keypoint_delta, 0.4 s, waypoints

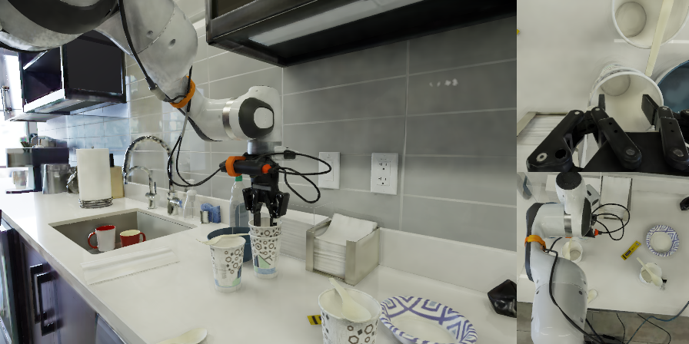R 16 213 730, 1 100 1, -75 0 66, 52. Camera 345, 0 10 100, 100 1 0

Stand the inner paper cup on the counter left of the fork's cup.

R502488503494501500501501495
